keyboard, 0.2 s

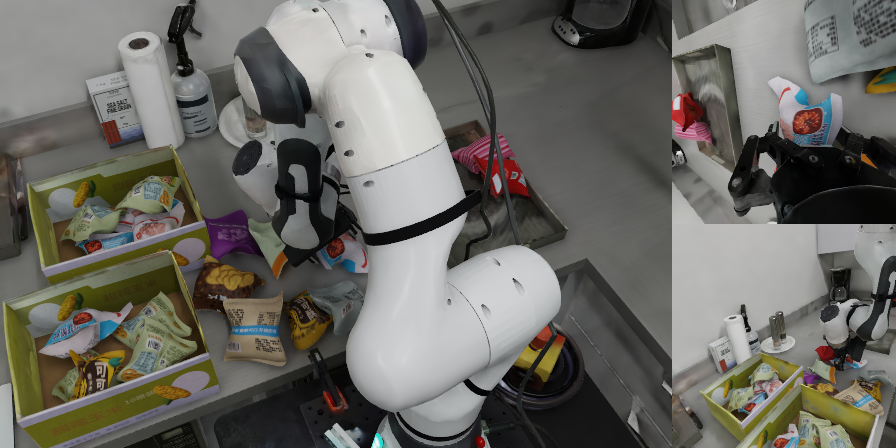R -10 1074 843, 43 89 13, -82 45 -35, 87. Camera 1103, -1 76 65, 100 1 0

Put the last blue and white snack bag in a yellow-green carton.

> x5
